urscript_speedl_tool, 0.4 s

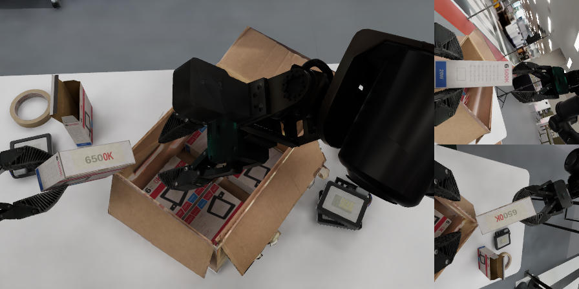R -74 519 263, -71 70 11, -1 -17 99, 45. L -232 557 256, 93 13 35, 28 37 -88, 37. Camera 838, 0 88 48, 100 0 0

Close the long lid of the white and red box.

speedl(in_tool([-0.105, 0.028, -0.072, -0.28, -0.03, 0.40]), a=5) # right
rq_move(134) # right
speedl(in_tool([0.017, -0.002, 0.120, -0.25, -0.23, 0.37]), a=5) # left
rq_move(202) # left
